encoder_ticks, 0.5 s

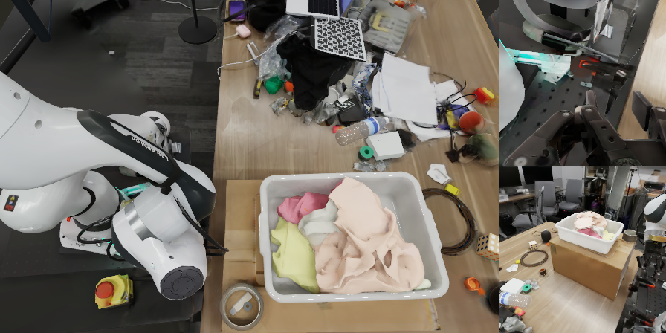R joints -14 -19 -20 -170 26 114 18, 192 14 241, -18 69 -71, 93 35 11, 36. Camera 357 -295 1008, 3 46 -89, 100 -4 1
1888,1836,1824,114,2348,3340,2248,36

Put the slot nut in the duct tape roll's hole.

1974,2091,1829,96,2586,3480,2104,35
